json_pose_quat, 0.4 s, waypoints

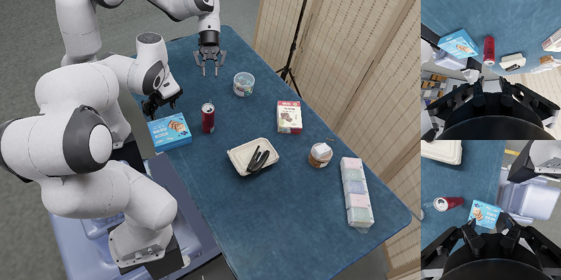R 190 80 239, -1 1 -100, -97 -25 0, 76. L 430 183 248, -33 -75 -57, 92 -40 -1, 39. Camera 28 -675 1141, 24 52 -82, 90 -43 0
{"right": {"position": [0.190, 0.080, 0.239], "rotation": [0.000, -0.790, 0.614, 0.004], "gripper": 0.076}, "left": {"position": [0.430, 0.183, 0.248], "rotation": [0.251, 0.740, 0.489, -0.387], "gripper": 0.039}}

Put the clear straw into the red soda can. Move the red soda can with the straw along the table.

{"done": true}
